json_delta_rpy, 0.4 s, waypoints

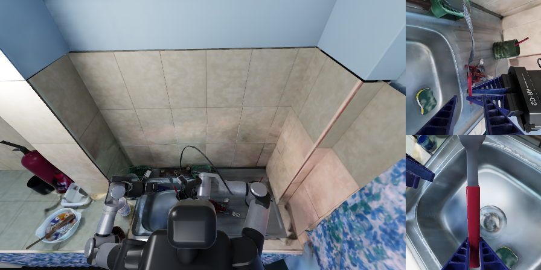R 356 99 143, 22 61 -76, 68 -66 -33, 13. L 377 169 196, 31 -81 -50, -16 -56 81, 33. Camera -111 -69 1156, 70 1 -71, 0 -100 -2

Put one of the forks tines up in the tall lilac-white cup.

{"right": {"rotation": {"roll": 0.0, "pitch": 0.1, "yaw": -0.1}, "grip": 0.00}, "left": {"position": {"x": 15.4, "y": -35.5, "z": -23.4}, "rotation": {"roll": 0.1, "pitch": 0.3, "yaw": 0.1}}}
